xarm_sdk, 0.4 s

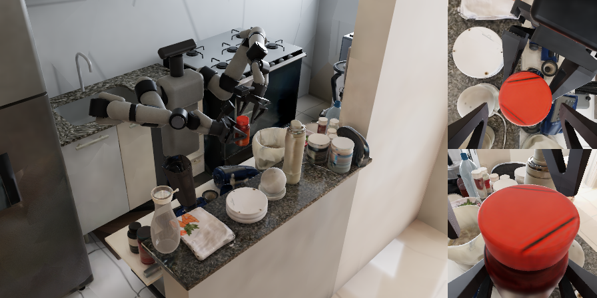R 418 -27 390, 41 85 -34, 90 -44 0, 53. L 421 -9 449, 1 -51 -86, -100 -2 0, 68. Camera 1431 -1022 1284, -62 55 -56, 67 75 0
right.set_servo_cartesian([418.2, -26.9, 389.8, 179.5, -70.1, 64.6])
right.set_gripper_position(504)
left.set_servo_cartesian([420.9, -9.0, 448.9, 179.7, -30.5, -88.8])
left.set_gripper_position(640)

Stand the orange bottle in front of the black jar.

right.set_servo_cartesian([408.5, -73.8, 397.8, 179.1, -70.2, 63.1])
right.set_gripper_position(130)
left.set_servo_cartesian([419.9, 23.9, 475.7, 182.5, -32.3, -84.3])
left.set_gripper_position(647)
